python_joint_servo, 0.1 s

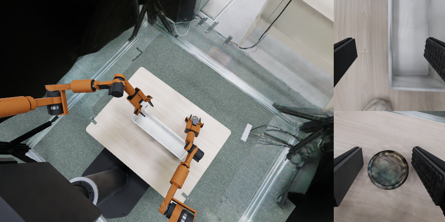R joints 135 -90 -106 -22 28 26 -20, 690 -190 16, 64 18 -74, 27 -96 0, 55. L joints -121 -90 143 -74 -40 75 41, 512 60 149, 1 -40 -92, -100 -1 0, 71. Camera 375 -192 1202, 19 15 -97, 62 -78 0
right.servo_j([2.354, -1.562, -1.851, -0.384, 0.481, 0.445, -0.353])
right.gripper.move(0.055)
left.servo_j([-2.120, -1.570, 2.500, -1.292, -0.698, 1.312, 0.713])
left.gripper.move(0.071)

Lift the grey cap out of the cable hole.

right.servo_j([2.351, -1.561, -1.852, -0.383, 0.483, 0.443, -0.356])
right.gripper.move(0.056)
left.gripper.move(0.072)
